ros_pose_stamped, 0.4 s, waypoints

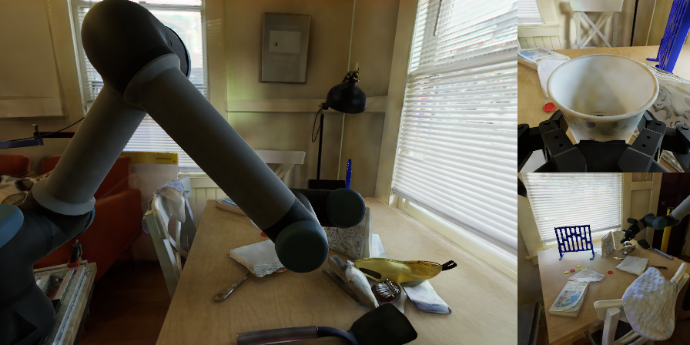R 714 66 147, 36 83 -42, 92 -40 -1, 74. Camera 277 -524 443, 38 89 -23, 92 -39 2
pose: {position: {x: 0.7142, y: 0.0656, z: 0.1466}, orientation: {x: -0.708, y: -0.459, z: -0.448, w: 0.296}}
gripper: {position: 0.0740}

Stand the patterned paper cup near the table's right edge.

pose: {position: {x: 0.7586, y: -0.1324, z: 0.1517}, orientation: {x: -0.754, y: -0.377, z: -0.481, w: 0.240}}
